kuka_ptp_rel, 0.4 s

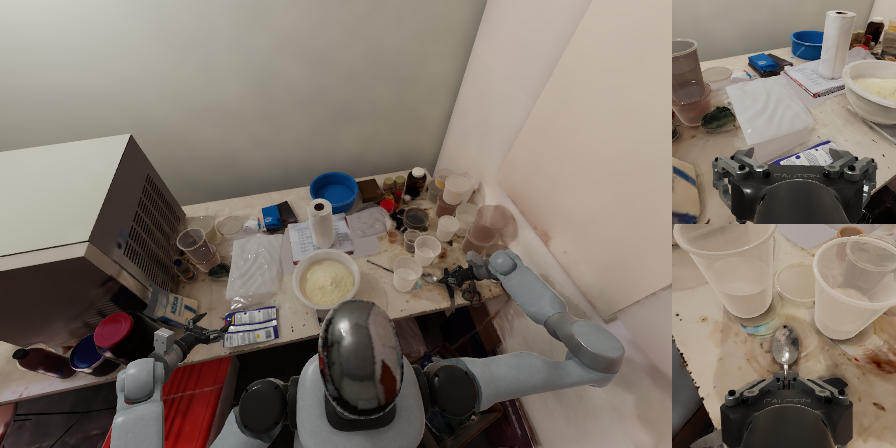R joints -131 -5 81 86 45 -11 -56, 438 -415 12, 27 47 -84, 87 -50 0, 5. L joints 138 -49 -110 -123 -59 31 45, 300 434 167, 73 -34 -59, -39 -92 3, 101. Camera -101 33 1128, 62 -2 -78, -8 -100 -3

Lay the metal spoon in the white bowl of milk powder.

R: PTP_REL {A1 0.92, A2 0.65, A3 0.59, A4 0.53, A5 -0.59, A6 -1.02, A7 -0.96}
R: GRIP(0.0)
